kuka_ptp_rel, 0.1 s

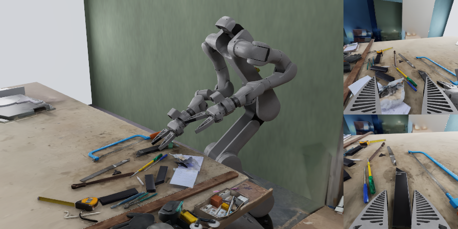R joints -72 7 -41 -118 -3 -45 -29, 459 102 30, 81 18 -56, 21 -98 0, 67. L joints 126 -18 -7 -163 5 17 -19, 334 268 183, 92 2 -39, 2 -100 0, 119. Camera 974 1751 835, -32 -88 -34, -94 34 0

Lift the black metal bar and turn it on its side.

R: PTP_REL {A1 0.38, A2 -0.62, A3 -0.08, A4 0.21, A5 0.76, A6 0.32, A7 -0.58}
R: GRIP(67.4)
L: GRIP(119.2)
